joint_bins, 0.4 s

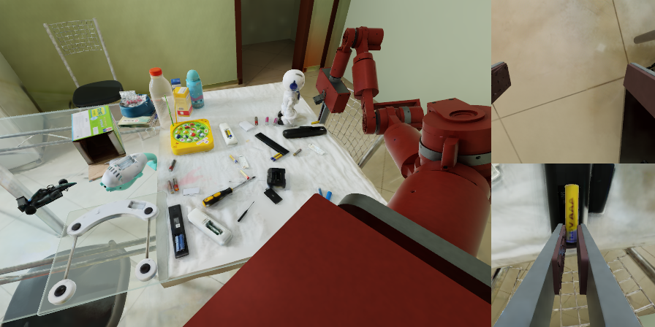R joints 157 -34 -83 -44 16 115 -101, 430 -788 67, 8 -6 -99, 79 -60 10, 8. L joints -55 -82 105 -80 12 32 -26, 196 435 -409, 25 0 -97, 0 -100 0, 94. Torso joints 562. Base. Head -46 45. Camera 95 -42 585, 51 -50 -70, -71 -71 -1

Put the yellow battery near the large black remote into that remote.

128 128 128 133 127 124 126 0 128 128 128 128 128 128 128 255 128 128 128 128 128 128
